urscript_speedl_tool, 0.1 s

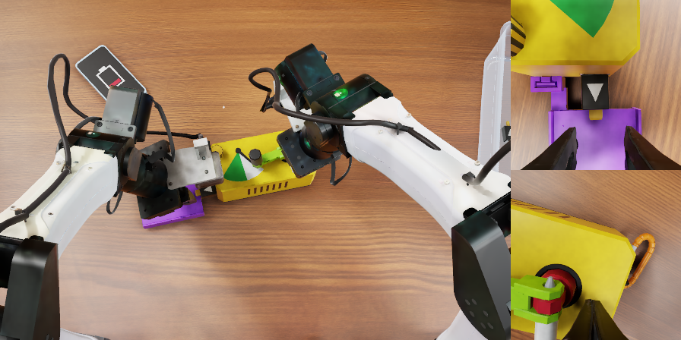R 89 826 300, -11 98 15, 88 2 47, 0. L -95 858 249, 44 89 8, 23 -2 -97, 28. Camera 906, 1 95 31, 100 -1 0

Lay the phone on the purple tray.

speedl(in_tool([0.001, -0.004, 0.002, 0.00, 0.00, 0.00]), a=5) # right
rq_move(255) # right
speedl(in_tool([0.000, 0.000, 0.000, 0.03, -0.01, -0.02]), a=5) # left
rq_move(181) # left
